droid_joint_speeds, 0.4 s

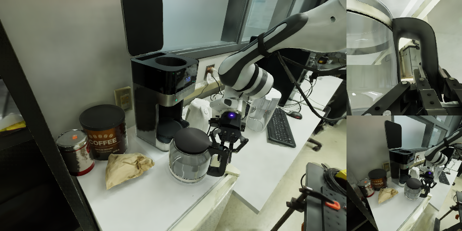R joints 1 29 -12 -117 51 102 -142, 486 89 242, -27 76 -59, -96 -27 10, 19. Camera 419 514 658, 46 -69 -55, -80 -59 7

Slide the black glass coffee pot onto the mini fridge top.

[0.00, 0.00, 0.00, 0.00, 0.00, -0.01, -0.01, 0.66]
